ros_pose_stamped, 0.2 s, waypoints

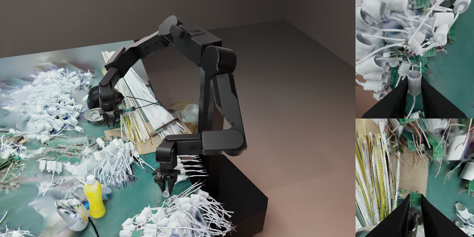R 518 -178 64, 3 13 -99, 99 -16 0, 22. L 495 427 94, 17 35 -92, 68 -72 -14, 25. Base. Camera 990 1416 1217, -40 -72 -56, -88 48 0
right_pose: {position: {x: 0.5176, y: -0.1779, z: 0.0637}, orientation: {x: -0.761, y: -0.645, z: -0.053, w: 0.043}}
right_gripper: {position: 0.0218}
left_pose: {position: {x: 0.4952, y: 0.4267, z: 0.0941}, orientation: {x: -0.915, y: -0.352, z: -0.147, w: 0.134}}
left_gripper: {position: 0.0250}
base: {forward: 0.0000, left: 0.0000, turn_left: 0.000}

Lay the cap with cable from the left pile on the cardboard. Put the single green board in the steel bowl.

right_pose: {position: {x: 0.5174, y: -0.1776, z: 0.0641}, orientation: {x: -0.761, y: -0.645, z: -0.053, w: 0.043}}
right_gripper: {position: 0.0157}
left_pose: {position: {x: 0.4958, y: 0.4275, z: 0.0953}, orientation: {x: -0.914, y: -0.352, z: -0.147, w: 0.134}}
left_gripper: {position: 0.0191}
base: {forward: -0.0001, left: 0.0001, turn_left: 0.000}
